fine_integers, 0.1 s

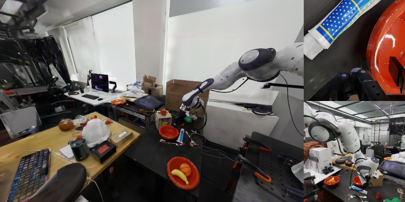R 649 -65 71, 10 45 -89, 19 87 46, 34. Camera 250 592 616, 70 -62 -37, -66 -75 1
64881,-6475,7071,3211,29868,7254,3366

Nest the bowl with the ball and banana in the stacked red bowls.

61349,-5179,12029,1024,30409,7307,3316
